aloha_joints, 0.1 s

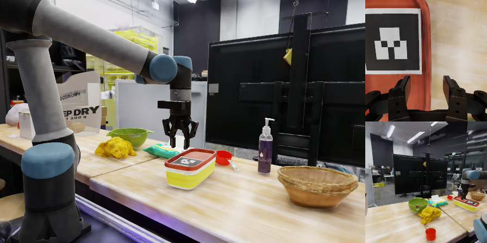R joints -226 -100 121 -111 -90 135, 371 -187 116, 0 1 -100, 1 100 1, 42. Camera -390 -574 308, 89 44 -13, 45 -90 2
[-3.940, -1.742, 2.112, -1.938, -1.567, 2.351, 0.50]

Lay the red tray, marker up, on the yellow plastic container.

[-3.938, -1.793, 1.973, -1.753, -1.571, 2.353, 0.92]
